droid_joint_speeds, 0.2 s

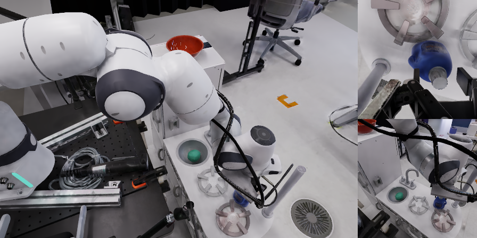R joints -11 81 -3 -71 10 155 -43, 665 -159 111, 7 1 -100, -38 92 -1, 54. Camera 288 -472 965, 22 63 -74, 94 -33 0

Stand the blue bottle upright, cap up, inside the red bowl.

[0.02, 0.00, -0.02, 0.00, -0.01, 0.00, 0.03, 0.84]
